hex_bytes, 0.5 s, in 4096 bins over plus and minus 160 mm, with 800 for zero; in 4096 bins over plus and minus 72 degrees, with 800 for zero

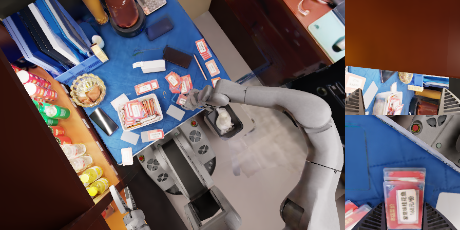R 79 1063 178, -25 96 11, -41 0 -91, 58. L -227 859 -244, -52 39 76, -23 -92 31, 119. Camera 1080, 0 100 9, 100 0 0

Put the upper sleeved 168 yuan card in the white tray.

7FC8068008008008008C8800800800800800800029
